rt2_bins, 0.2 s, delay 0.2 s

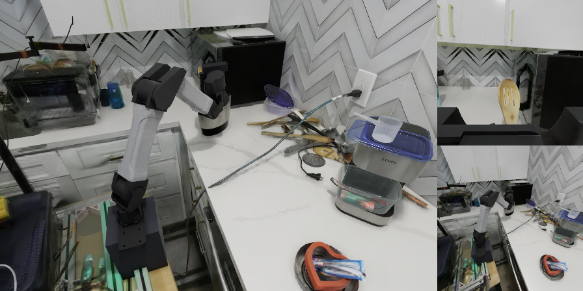R 373 428 208, 5 99 16, 100 -6 5, 49. Camera 113 -496 563, 25 78 -57, 95 -32 -1

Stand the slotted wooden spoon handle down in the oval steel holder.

0 128 123 131 123 130 128 89
